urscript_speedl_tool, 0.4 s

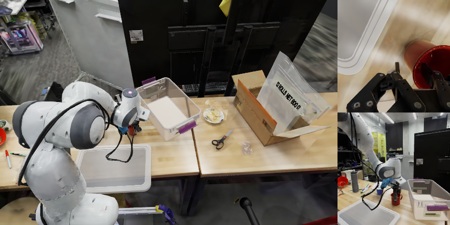R -195 910 670, -8 99 12, -52 -14 84, 45. Camera 976, 1 75 66, 100 -1 0

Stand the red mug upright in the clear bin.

speedl(in_tool([0.000, 0.001, -0.002, 0.01, -0.01, 0.01]), a=5)
rq_move(255)
